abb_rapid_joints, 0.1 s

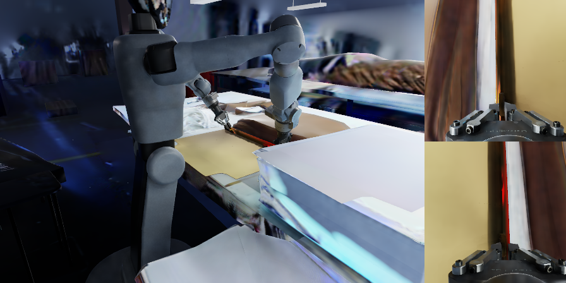R joints -139 -56 71 90 48 -7 -11, 566 -93 13, 35 41 -84, 90 8 42, 9. L joints 127 31 -55 -94 -39 -3 14, 523 310 13, 44 -34 -83, -90 -8 -44, 9. Camera -261 -1042 515, 41 84 -34, 89 -45 -2
T_ROB_R: MoveAbsJ [-138.9,-55.6,71.0,89.9,47.6,-6.8,-11.1], vmax, fine, tool0;
T_ROB_R: g_MoveTo 9.1;
T_ROB_L: MoveAbsJ [126.8,30.9,-54.6,-93.6,-38.9,-2.7,13.8], vmax, fine, tool0;
T_ROB_L: g_MoveTo 9.1;

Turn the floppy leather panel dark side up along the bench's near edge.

T_ROB_R: MoveAbsJ [-138.9,-55.6,71.0,89.9,47.5,-6.7,-11.1], vmax, fine, tool0;
T_ROB_R: g_MoveTo 0.0;
T_ROB_L: g_MoveTo 0.0;
